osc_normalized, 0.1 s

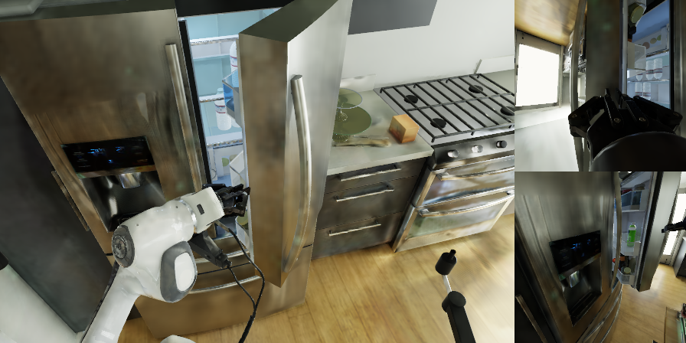R 310 -155 727, 64 -68 -37, 72 69 -2, 19. Camera -268 -109 1322, 73 -11 -68, -17 -99 -2

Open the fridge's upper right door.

[0.112, 0.080, 0.011, -0.005, -0.002, -0.069, 0.94]
